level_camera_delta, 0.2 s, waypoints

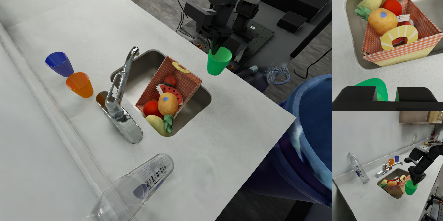R 172 390 432, -21 94 -28, -45 16 88, 3. Camera 515, 0 89 45, 100 0 0

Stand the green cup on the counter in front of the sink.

R491501538500515499497
